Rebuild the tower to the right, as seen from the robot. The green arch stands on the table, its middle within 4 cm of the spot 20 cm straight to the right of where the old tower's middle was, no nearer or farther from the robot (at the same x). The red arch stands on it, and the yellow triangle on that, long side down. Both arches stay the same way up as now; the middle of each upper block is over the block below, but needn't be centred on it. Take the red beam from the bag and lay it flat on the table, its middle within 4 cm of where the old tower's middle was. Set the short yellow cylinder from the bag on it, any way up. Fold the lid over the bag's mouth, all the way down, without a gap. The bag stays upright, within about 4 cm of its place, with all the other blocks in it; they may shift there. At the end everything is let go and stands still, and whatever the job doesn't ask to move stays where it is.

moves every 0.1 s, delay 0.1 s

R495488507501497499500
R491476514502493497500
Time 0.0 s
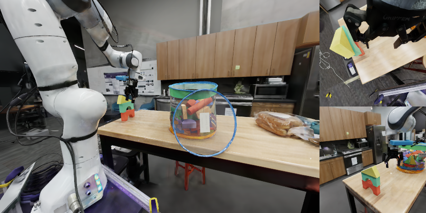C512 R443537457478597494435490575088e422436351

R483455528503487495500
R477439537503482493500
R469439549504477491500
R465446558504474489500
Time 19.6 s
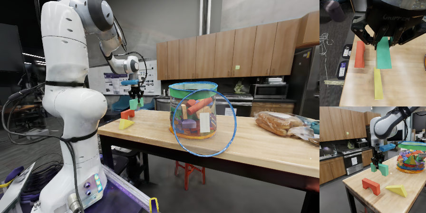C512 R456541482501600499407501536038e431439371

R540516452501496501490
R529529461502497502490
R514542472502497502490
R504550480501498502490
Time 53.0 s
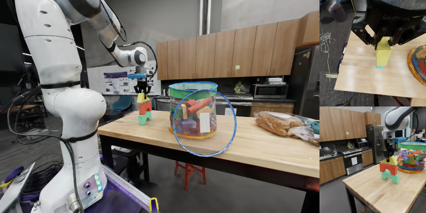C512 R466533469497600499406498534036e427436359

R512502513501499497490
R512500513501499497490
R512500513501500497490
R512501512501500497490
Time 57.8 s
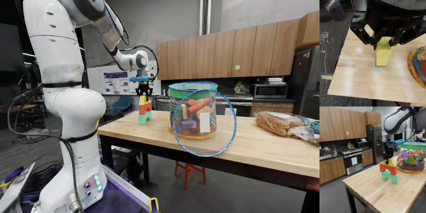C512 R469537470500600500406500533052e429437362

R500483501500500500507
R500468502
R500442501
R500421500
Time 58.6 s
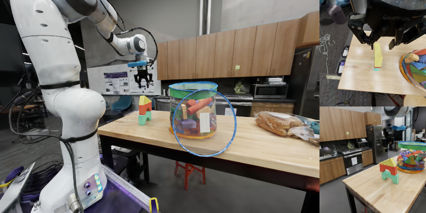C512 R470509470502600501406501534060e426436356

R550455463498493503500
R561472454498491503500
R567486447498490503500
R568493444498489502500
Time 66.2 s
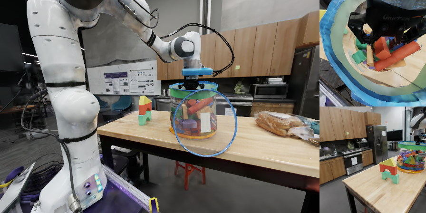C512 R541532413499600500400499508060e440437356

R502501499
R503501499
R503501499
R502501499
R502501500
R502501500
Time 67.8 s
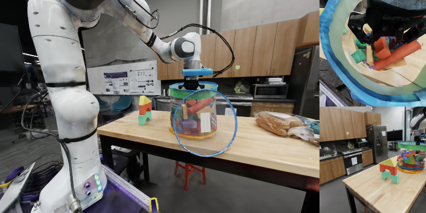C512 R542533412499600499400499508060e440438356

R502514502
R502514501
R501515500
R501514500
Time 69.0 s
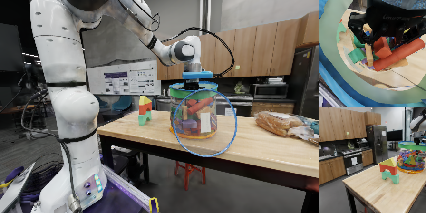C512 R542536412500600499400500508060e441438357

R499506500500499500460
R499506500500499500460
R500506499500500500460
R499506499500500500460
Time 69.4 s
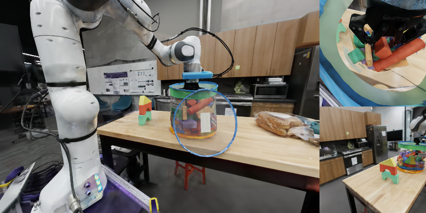C512 R542536413500600500400500508052e441438357

R499505499500500501460
R499505499
R499505499
R499505499
R499505499
R499505499
R500505500
R500505500
R500505500
R500505500
R500504500
R500504500
R500504500
R500490500
R500477500
R500456500502501499490
R500436500504502497490
R499415500509505493490
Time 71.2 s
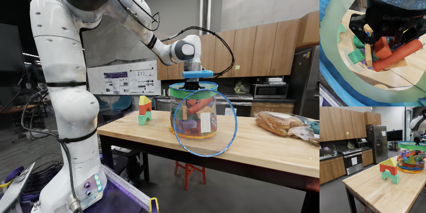C512 R543532413501600500400501509052e439437355

R496403499514508490490
R486403502517510488490
R477409506518511487490
R458426518516509489490
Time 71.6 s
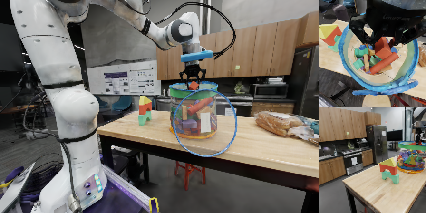C512 R545506414514598513402512518052e430436347

R443442529514507491490
R430463537511505493490
R424477541508504495490
R421489542506503496490
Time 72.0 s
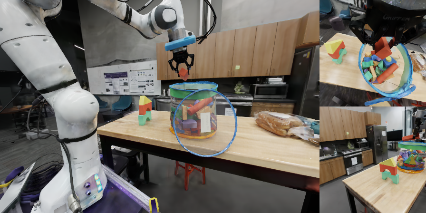C512 R528492425523595522405517526052e418437338

R421495541506503496490
R423500540505503496490
R424503538505503496490
R426507537504502497490
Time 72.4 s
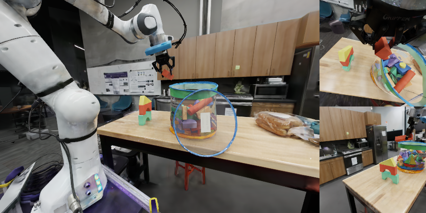C512 R506494440526593525406519529052e410438334

R427510537504501497490
R429514537504501498490
R430516537503501498490
R431519537503501499490
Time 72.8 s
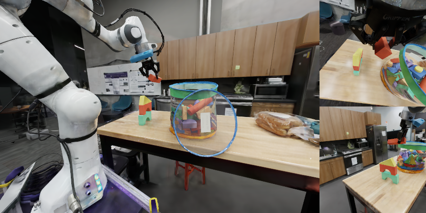C512 R484500453528592526407520530052e405440332

R431521538503501499490
R432523539503501499490
R433524541503501499490
R434526543503501500490
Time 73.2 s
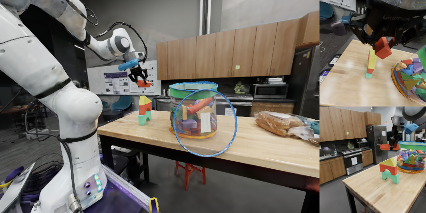C512 R463509465530591528407521531052e403440335

R435526544
R437530544502501500490
R439533544
R445540543502501500490
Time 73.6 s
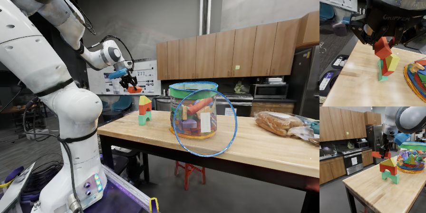C512 R443520476531591529408522532052e404439342

R452547541
R465557535
R475565529
R486569522
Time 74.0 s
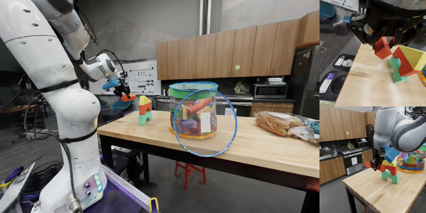C512 R430538484533590530408523532052e410438355

R493571516
R496566512501501503490
R497559510501501503490
R496547510501501504490
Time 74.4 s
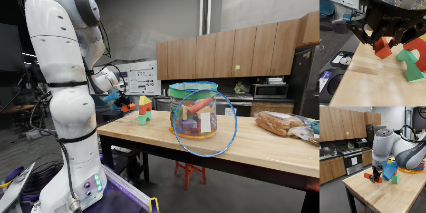C512 R429560485534589529408524532052e423439369

R497537512501501503490
R499525514
R503517514
R504512513
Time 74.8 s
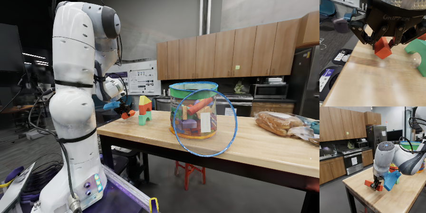C512 R427572485529591530407519532052e436442378

R505508511501502498490
R506503511501502497490
R507499510500502496490
R507497509500502496490
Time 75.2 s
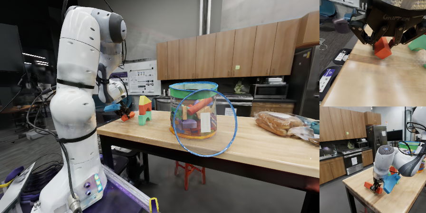C512 R427575485529591530407518532052e439444381

R507497509500502497490
R507497509500501497490
R508497509500501497490
R507497508500501497490
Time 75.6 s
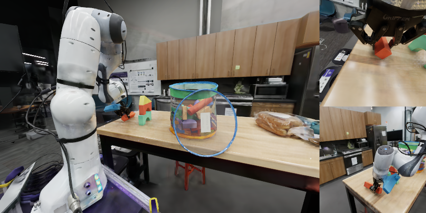C512 R427575486530591530407520532052e439444381

R505497506
R502497503
R501498501
hold
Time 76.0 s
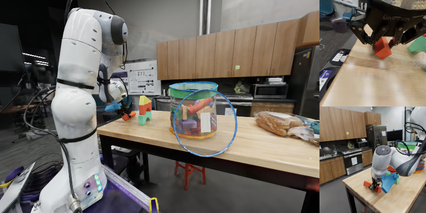C512 R428574488531590530408521533052e440445383

hold
hold
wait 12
R501499499500500500528
R501499499500500500528
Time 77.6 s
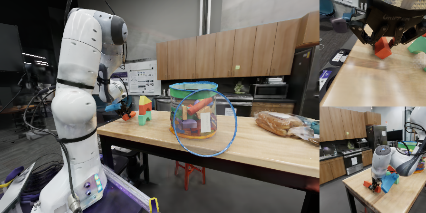C512 R428574488531590530408521533052e440445383

R500499498500500500528
R500500498500500500521
R500500498500500500512
hold
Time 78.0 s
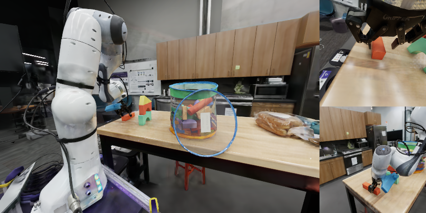C512 R429574488532590530408522533078e439444382

R499485500
R499470500
R499445500499501500500
R500425499497501499500
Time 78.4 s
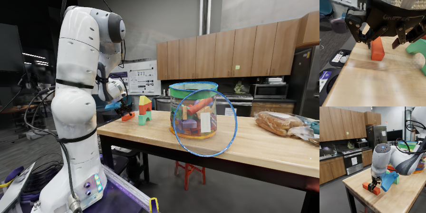C512 R428569488531591528408520535080e434442378

R502412497496501497500
R504405496495502495500
R517407489493503494500
R526413484492503496500
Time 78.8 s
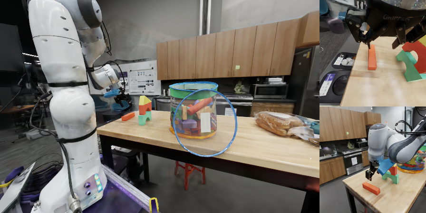C512 R430543488534591523411523539080e417438364

R542425478490503498500
R553437474489503500500
R561451471489503502500
R563460470489502503500
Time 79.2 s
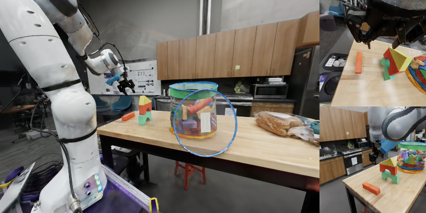C512 R446521480540591514415531543080e407438354

R564466470489502504500
R564468470490502504500
R565468471490502504500
R567468471490502503500
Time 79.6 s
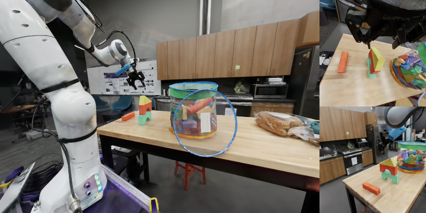C512 R468510470540591505418534546080e407437352

R569468471490502503500
R571469472489502502500
R574472472489502502500
R576476474489503503500
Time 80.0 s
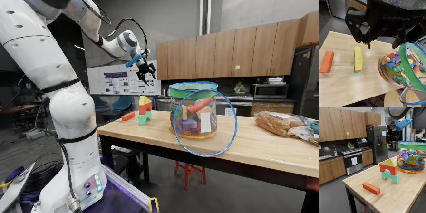C512 R489499458542591496421538548080e410437352

R579483475489503504500
R582489476488503504500
R585496476488503504500
R586501477488503504500
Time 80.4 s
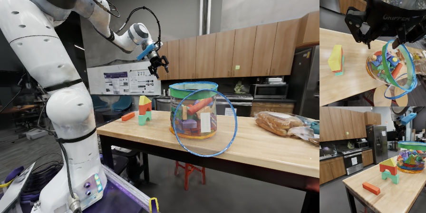C512 R512492447542589485425544549080e418436356

R586510476488504504500
R585518476488504505500
R580533476490503505500
R575545477492502505500
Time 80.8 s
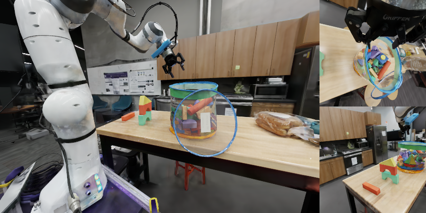C512 R532493437542587475428548550080e428437360

R562554481494500505500
R552558485497498504500
R539555490498497504500
R529552492498496503500
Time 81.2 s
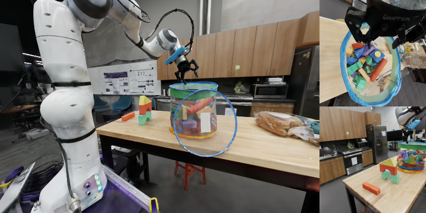C512 R551507429539587470429549551080e439438364

R520542494498496503500
R515534497498496502500
R510525499499497502500
R508518501499497502500
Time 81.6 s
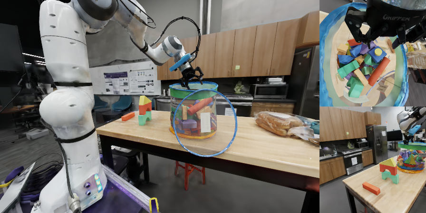C512 R555515427538587470428549550080e443439364

R507515502499497502500
R507514502499497502500
R506514502499497502500
R506514502498497502500
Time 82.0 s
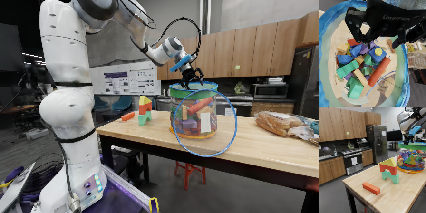C512 R555515427539587470428549550080e443439364

R506513501498498502500
R505510502
R504505502
R503500502
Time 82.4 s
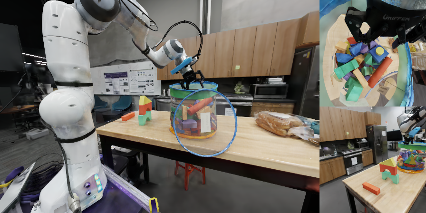C512 R556519427538587470427548548080e445440365

R502496502
R501495502
R500496502
hold
